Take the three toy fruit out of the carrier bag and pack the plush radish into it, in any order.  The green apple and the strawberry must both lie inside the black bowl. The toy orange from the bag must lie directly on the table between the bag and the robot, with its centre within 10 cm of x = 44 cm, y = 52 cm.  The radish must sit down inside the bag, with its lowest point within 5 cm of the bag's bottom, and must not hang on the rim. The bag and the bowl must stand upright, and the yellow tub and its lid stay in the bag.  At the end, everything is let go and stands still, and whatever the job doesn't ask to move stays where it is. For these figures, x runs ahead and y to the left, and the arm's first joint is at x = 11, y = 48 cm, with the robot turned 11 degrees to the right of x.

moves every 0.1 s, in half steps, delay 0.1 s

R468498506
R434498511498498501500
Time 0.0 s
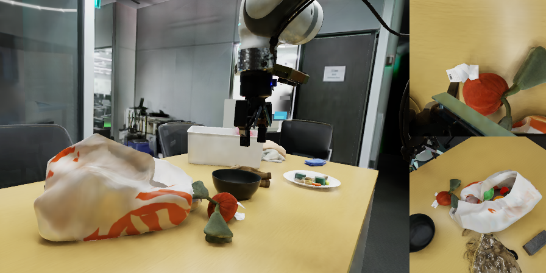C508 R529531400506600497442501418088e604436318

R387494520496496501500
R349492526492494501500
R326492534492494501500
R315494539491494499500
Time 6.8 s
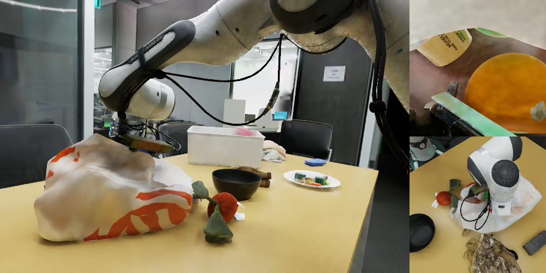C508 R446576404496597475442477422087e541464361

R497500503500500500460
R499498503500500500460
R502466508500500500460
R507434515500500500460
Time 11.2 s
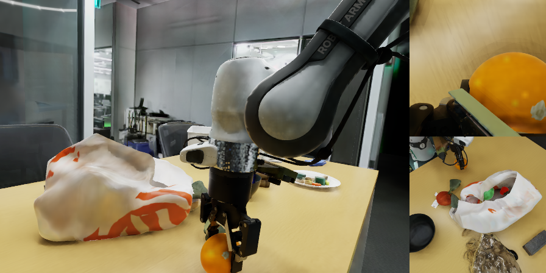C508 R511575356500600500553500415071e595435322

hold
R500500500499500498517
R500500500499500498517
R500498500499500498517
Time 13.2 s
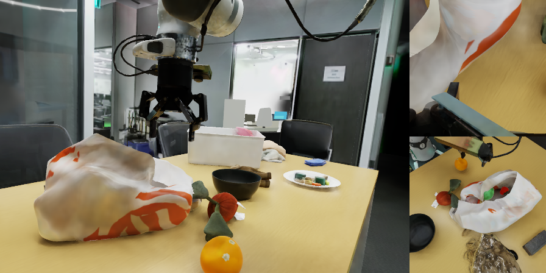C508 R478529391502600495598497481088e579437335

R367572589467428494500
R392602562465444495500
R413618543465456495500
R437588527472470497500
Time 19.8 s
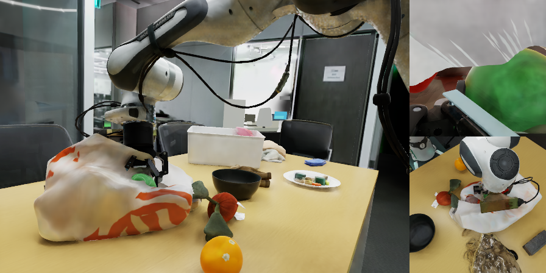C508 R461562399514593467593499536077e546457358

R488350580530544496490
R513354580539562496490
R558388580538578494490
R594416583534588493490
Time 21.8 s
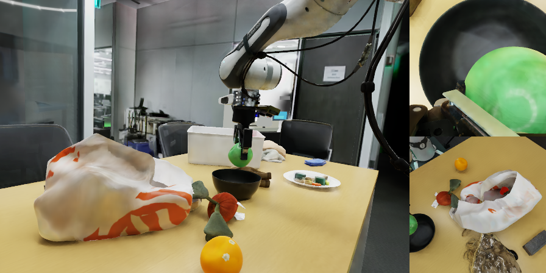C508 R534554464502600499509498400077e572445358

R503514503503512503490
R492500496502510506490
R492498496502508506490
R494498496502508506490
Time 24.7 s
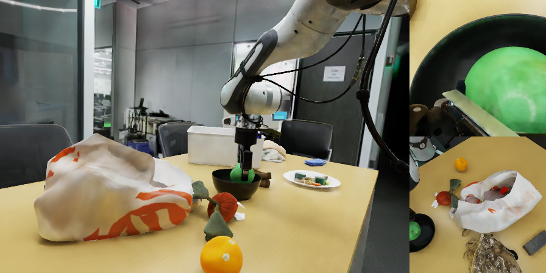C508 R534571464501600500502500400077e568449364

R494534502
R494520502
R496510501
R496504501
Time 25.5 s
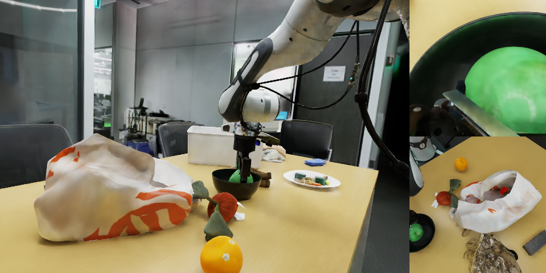C508 R534575464501600500503500400077e566450365

hold
hold
hold
hold
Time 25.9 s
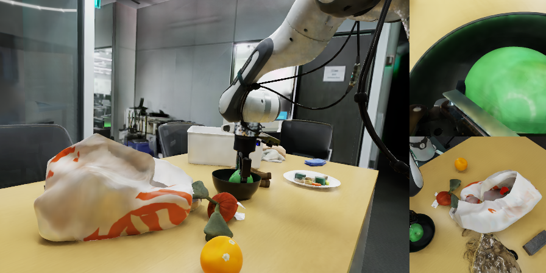C508 R534575464500600500503500400077e567450366

hold
R501500502500500500514
R501500502500500500511
R501496502500500500511
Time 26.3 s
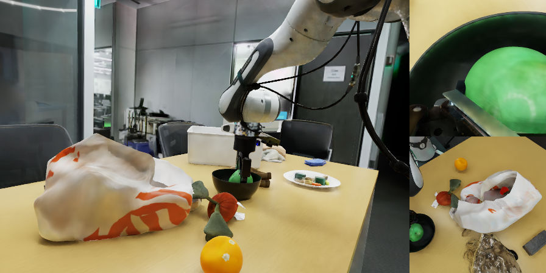C508 R534575464500600500503500400079e567450366

R501494502500500500506
R501460502
R500426500
R493378492498494501500
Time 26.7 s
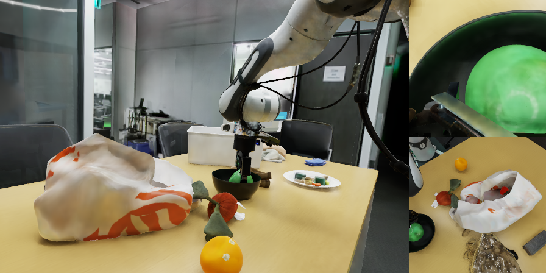C508 R533574465500600501503501400088e567450365

R487342479497490499500
R459338452497472497500
R430352428498454494500
R403380408496440495500
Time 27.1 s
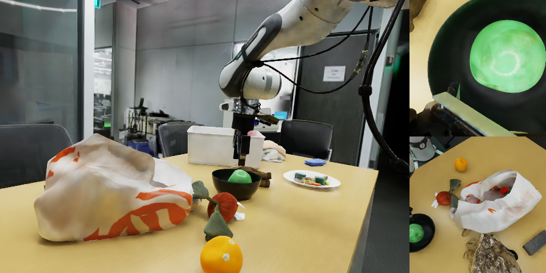C508 R527551463497600501514502401087e571445359

R389404399496434493500
R385426399496428493478
R384440403494424496478
R382454404492422496481
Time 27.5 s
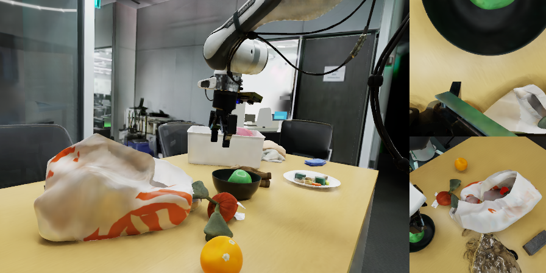C508 R509540451496600500543501410080e572442352

R382466404491422499491
R377474405492420501500
R372480405490420503500
R367486407489420506500
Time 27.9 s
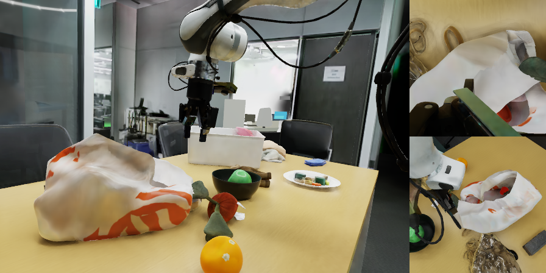C508 R486534434495600495579501438066e568442350

R365488409489420506500
R367498409490422508500
R370508405488424508500
R392528407488434508500
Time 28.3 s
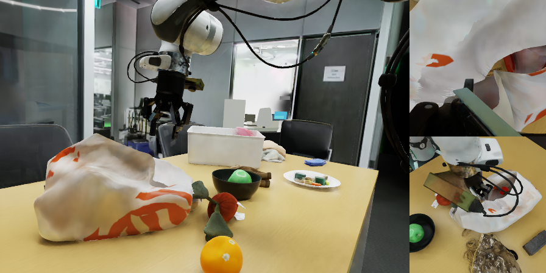C508 R465533419492599489597505474066e562445350

R410544410488444508500
R437562415486456509500
R451574419487464511500
R461580424487472513500
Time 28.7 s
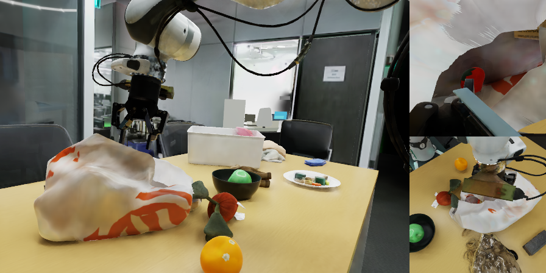C508 R454539407490598481600509497066e557448351

R469584424489474512500
R484560444492484507500
R495536466497490503500
R503512484
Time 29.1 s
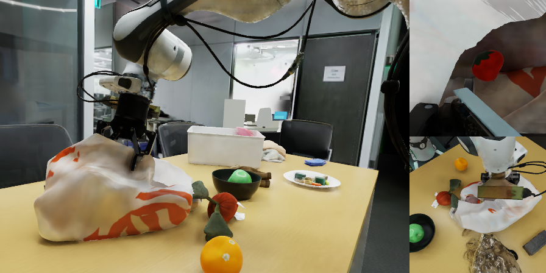C508 R448549397488596473598515509066e554450353

R506502492
R506500492
R506500492
R508500491
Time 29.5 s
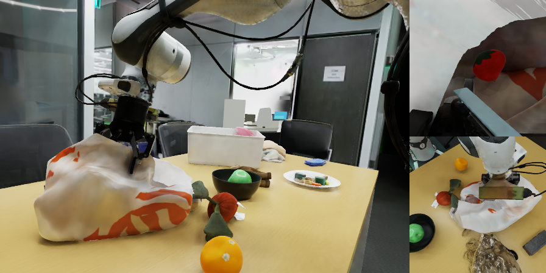C508 R448550397487595473598516510066e553450353

R508500493
R507498496
R506498498
R504498501
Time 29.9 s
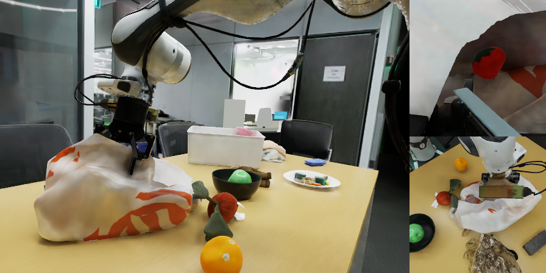C508 R448551395488596473598516510066e554450352

hold
hold
hold
hold
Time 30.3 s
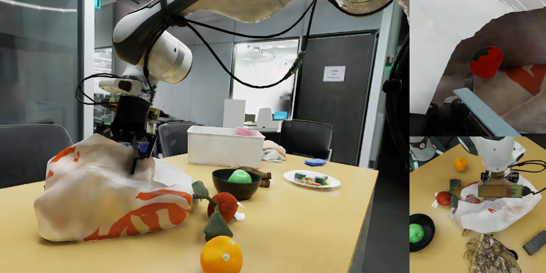C508 R449550395488596474598515510066e554449352

hold
R484526490494500496494
R473550481491498490494
R464578474488498489495
R457596470487498485500
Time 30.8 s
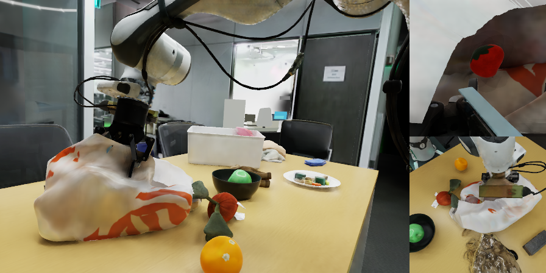C508 R448553394489595472598514510060e553450352

R459600471490500489500
R463596476493500492500
R469580483494502496500
R472564486
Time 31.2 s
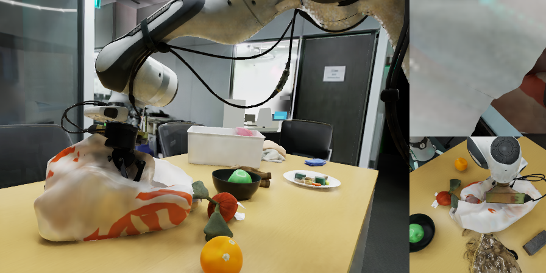C508 R446567388494595468599510512060e546456355

R475552489
R477546488
R480532492
R483522493
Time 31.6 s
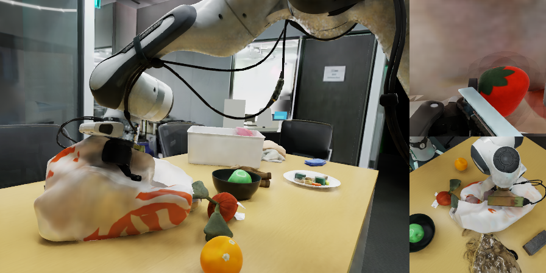C508 R444576386495594468599509511060e543459356

R484512497
R485506499
R487504498
R487504498
R487504498
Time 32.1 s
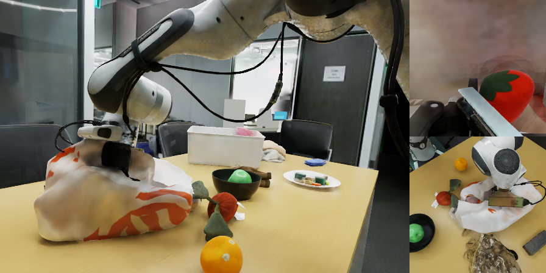C508 R444577386495594468599509511060e542460356

R488504502
R491504505
R496502506
R499500504
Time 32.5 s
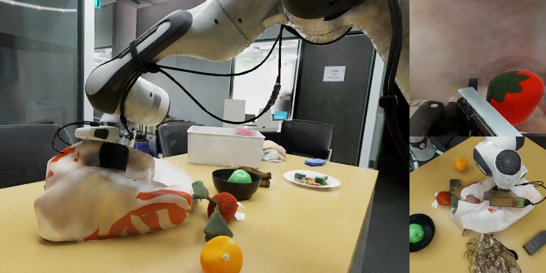C508 R442577385494594467599510510060e541461357

hold
R504498499
R503498497
R506498498
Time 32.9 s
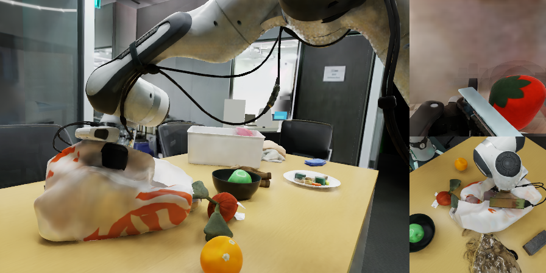C508 R442578386494594467599510510060e541462357

R506498498
R506498500
R506498500
R506498500
R506498500
R506498500
R504498501
R504498501
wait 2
R502496499502500499460
R503496501502500499460
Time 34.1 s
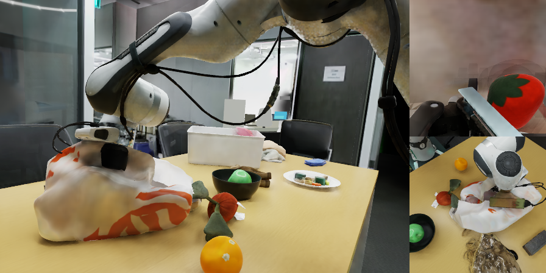C508 R442578386495594467599509510057e541462357

R502496499500500500460
R502498499500500500460
R504468511500500500460
R507438523500500500461
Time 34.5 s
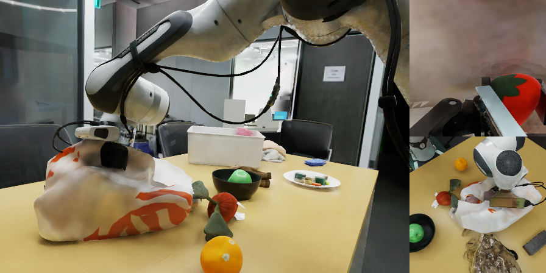C508 R442577386495594467599509511039e542460357

R518400543501500502461
R525374557
R539362574504504499490
R549360585510508497490
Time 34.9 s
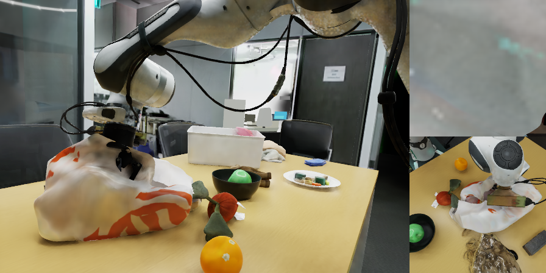C508 R446561393495594467599509510039e547456356

R559374597518520492490
R565386603525530488490
R581414606529544484490
R592434607527554485490
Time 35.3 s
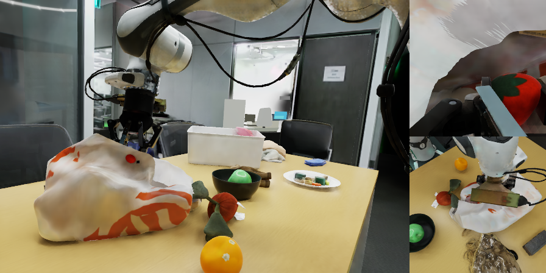C508 R455544407496597477600504500039e553451354

R608466606521564487490
R623492599517570488490
R632510596513574489490
R632518596513576494490
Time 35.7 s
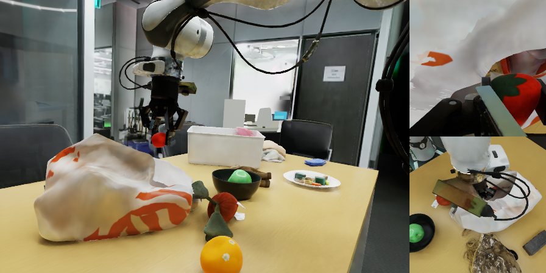C508 R472536424500599489595497468039e560447352

R630522596513576496490
R628524597514576498490
R621532593515572499490
R615540589513566502490
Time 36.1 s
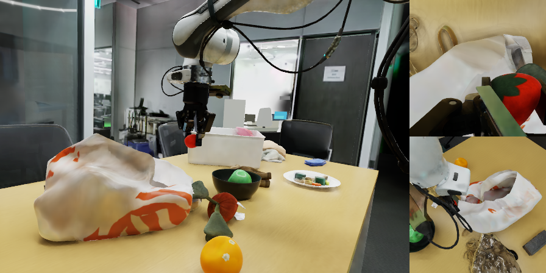C508 R493538440502600494575495434039e566444353

R599558579511556503490
R588572570509546501490
R572590561507536502490
R561604558507530502490
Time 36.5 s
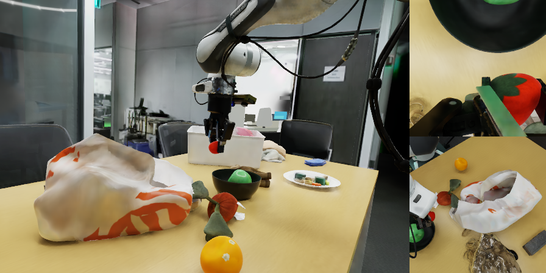C508 R513546453502600497550497414039e569444355

R536620545505520503490
R515628533504512505490
R496616520504506505490
R486598515504502505490
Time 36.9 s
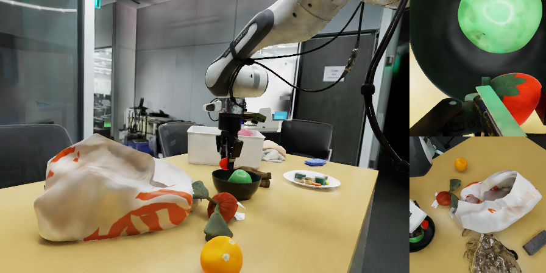C508 R520560457502600498543497410039e568447359

R483580512504500505490
R482570510504500505490
R482548510504498507490
R482534508504498507490
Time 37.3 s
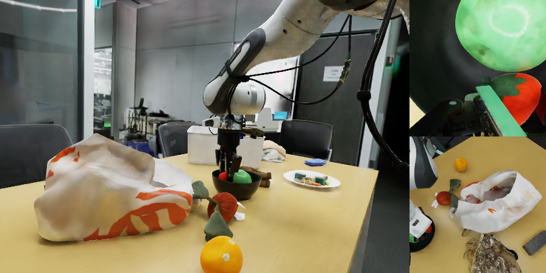C508 R520571458503600498541497409039e564450363

R484520507502498508490
R483512506502498508490
R484512507502498506490
R485512507504496505490
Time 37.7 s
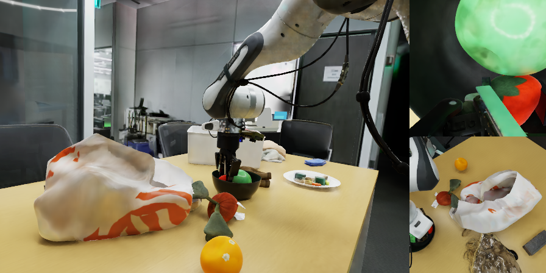C508 R520573458503600498541498409039e563451364

R487512506504496505490
R493510504
R496508501
R501502502
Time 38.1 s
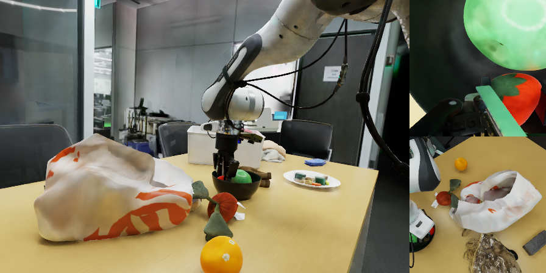C508 R518574459500600500542500409039e563451364

hold
hold
hold
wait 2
R499496498500500500514
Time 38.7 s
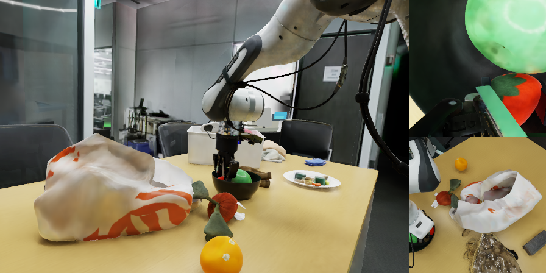C508 R518575459500600500543500410039e563451364

R499496498500500500513
R500494500500500500513
R500492500500500500508
R500456500
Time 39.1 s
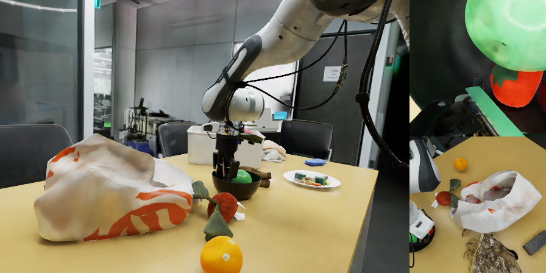C508 R518575459500600500543500410052e563451364

R500420500
R501388485497524499536
R505368471497548497536
R508390453496578495534
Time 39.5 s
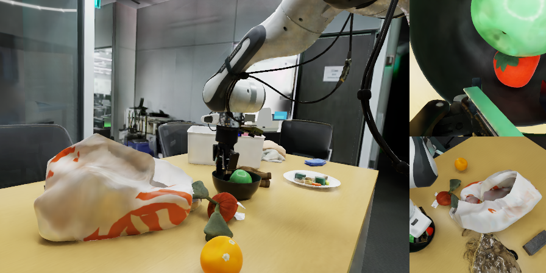C508 R516565459498600501538502408059e565449361

R509422443496598495524
R510462434496612493515
R514490428496618493506
R516500425496620493500
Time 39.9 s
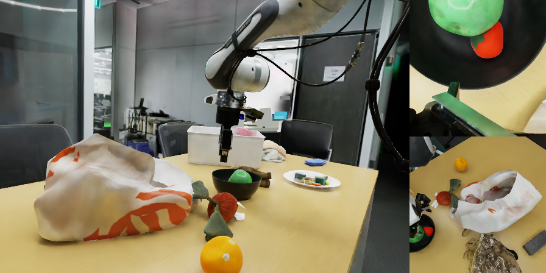C508 R515553453496600501492500400088e570443354

R516500425496620493500
R517496429498620494500
R515494430498622494500
R516494432500622494500
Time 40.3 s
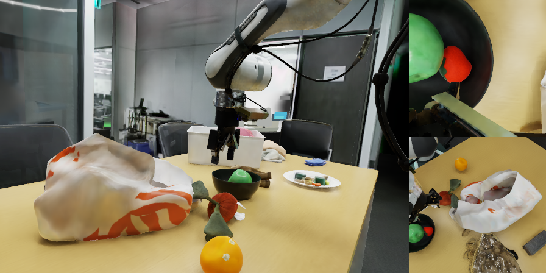C508 R515553444498600499437498422088e573441350

R514494432500622494500
R514496432501622496500
R514496432501622496500
R514496434501620496500
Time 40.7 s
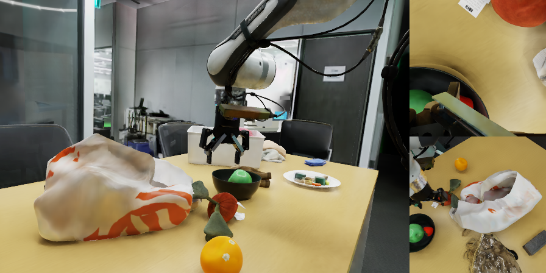C508 R514552435498600499404498473088e578439345

R512496435501620496500
R510496434503620495500
R507496432503622495500
R506496433503622495500
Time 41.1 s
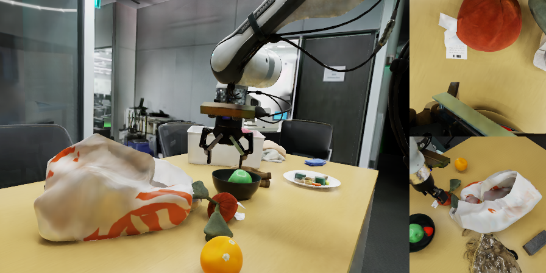C508 R515552426499600498405499532088e582437341

R507498432503622497500
R510498440503610497500
R512498446503600497500
R514498466503568497500
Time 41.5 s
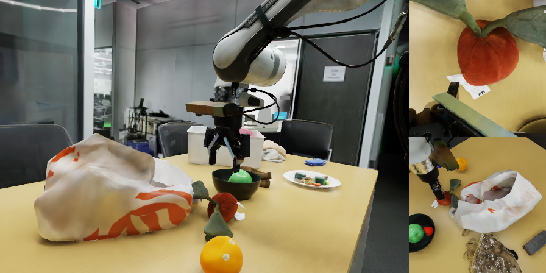C508 R513551416499600499444500583088e587436337

R515500481503540497500
R516500493501520497500
R516502499501512497500
R513504500501508496500
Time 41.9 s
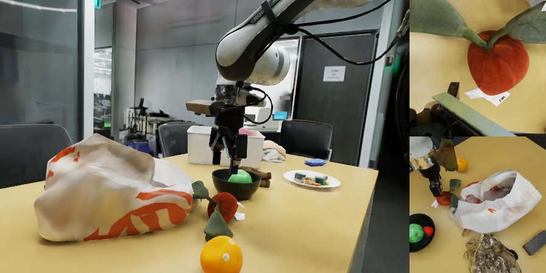C508 R514551414498600499456500590088e589435335

R510504499501506496500
R508502498
R506502498
R504500499
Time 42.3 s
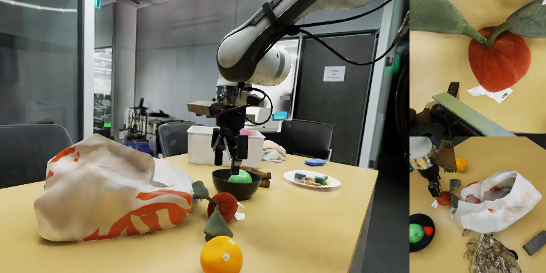C508 R515551414500600500459500591088e589435335

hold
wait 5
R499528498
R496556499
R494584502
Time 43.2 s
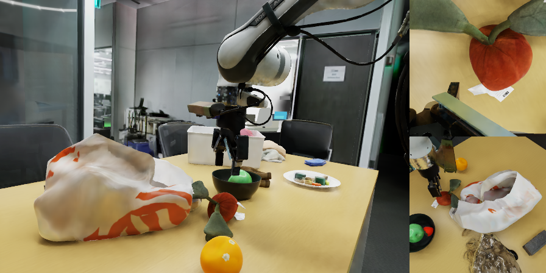C508 R515552413500600500459500591088e588435335

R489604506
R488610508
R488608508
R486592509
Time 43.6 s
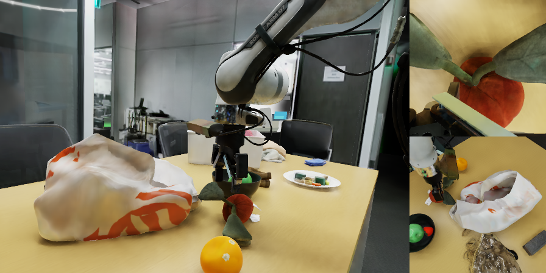C508 R516564413502600500459501591088e584436338

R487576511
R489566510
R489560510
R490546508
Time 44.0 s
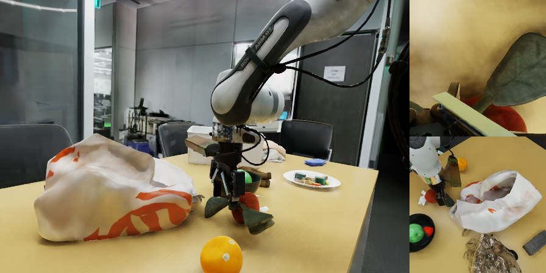C508 R515575413502600500460501592088e577438343

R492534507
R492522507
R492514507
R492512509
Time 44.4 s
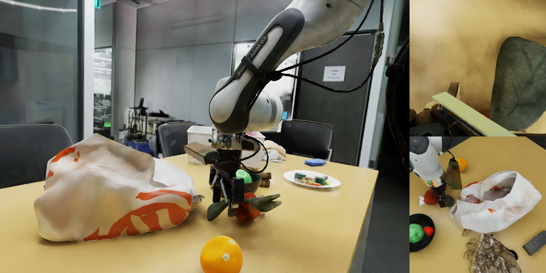C508 R515578413502600500460501592088e575439344

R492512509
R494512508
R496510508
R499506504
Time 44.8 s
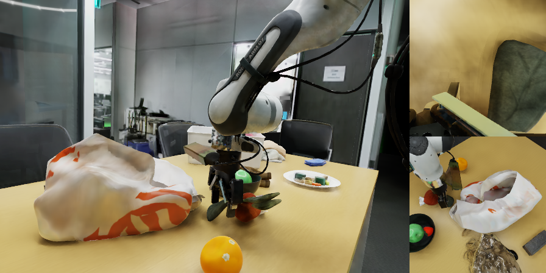C508 R515579413500600500459501591088e574439345

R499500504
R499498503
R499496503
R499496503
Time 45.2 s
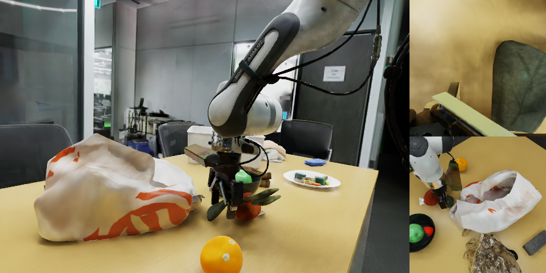C508 R515580414500600500459501591088e574440345

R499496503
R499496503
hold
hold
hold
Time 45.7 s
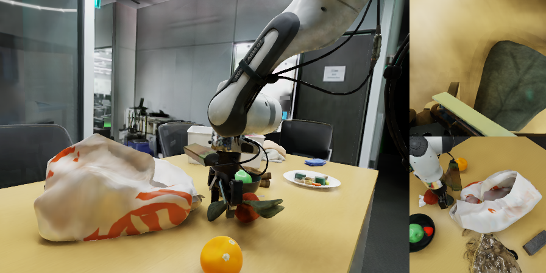C508 R514579414500600500459500591088e574440345

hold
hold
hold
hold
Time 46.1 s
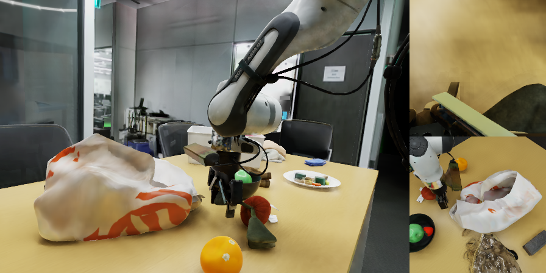C508 R514579414500600500459500591088e574440345

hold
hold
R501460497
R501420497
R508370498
